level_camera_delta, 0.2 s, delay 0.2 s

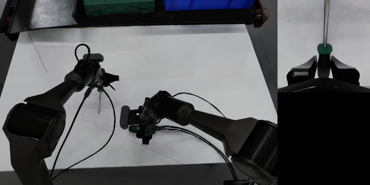R 4 725 210, -21 98 1, -8 -1 -100, 65. L -165 732 402, -2 94 33, -100 0 -5, 29. Camera 790, -1 90 44, 100 1 0

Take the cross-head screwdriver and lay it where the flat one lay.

R494522502500497500501 L500516507500500500471
